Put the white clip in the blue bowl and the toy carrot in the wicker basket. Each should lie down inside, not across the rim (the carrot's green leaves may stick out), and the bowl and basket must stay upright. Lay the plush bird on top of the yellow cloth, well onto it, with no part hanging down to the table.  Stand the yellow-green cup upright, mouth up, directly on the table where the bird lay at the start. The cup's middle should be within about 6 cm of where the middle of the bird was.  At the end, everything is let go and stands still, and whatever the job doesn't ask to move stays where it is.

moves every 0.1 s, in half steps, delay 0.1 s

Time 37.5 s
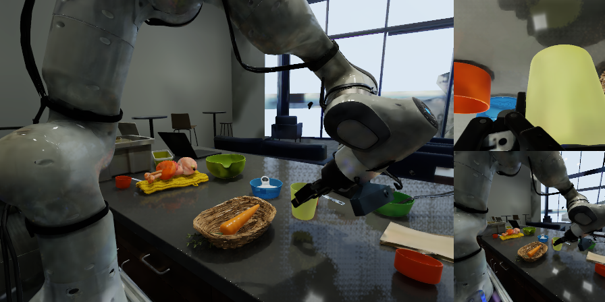C511 R553569405459570558417497445070e484450354

R505520501
R503514501
R501508502500500500518
R501502502500500500518
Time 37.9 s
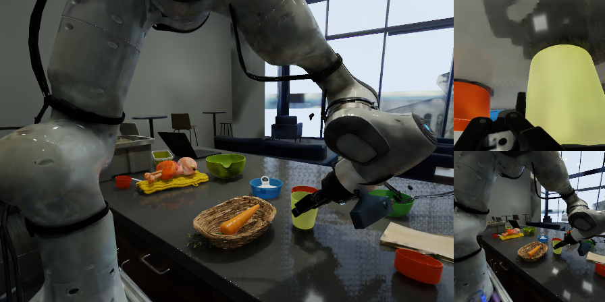C511 R553574405459570558417498445070e487453355

R502502499500500500518
R500500500500500500512
hold
hold
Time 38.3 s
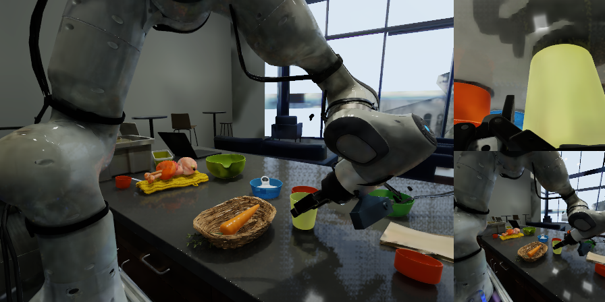C511 R553574405459570558417498445088e487453355

R507488491
R513474483
R520450467
R525438460
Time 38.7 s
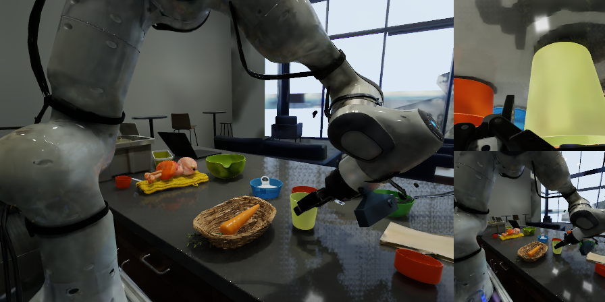C511 R555571403460570559417498445088e486452354

R525422460
R523414463
R518406471
R514404476
